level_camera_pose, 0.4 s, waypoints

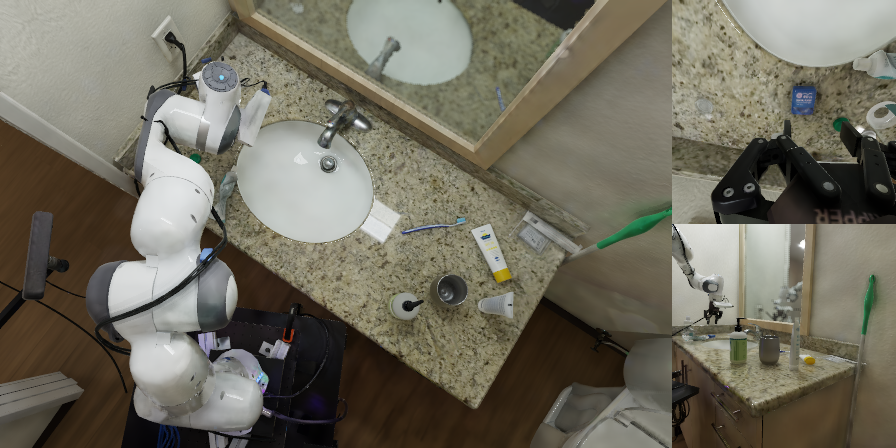R -310 1132 485, -24 97 8, -33 0 -95, 61. Camera 1241, 0 98 19, 100 0 0
R423783371476597508467500405061

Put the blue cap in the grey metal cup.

R422803373440577521466500406061
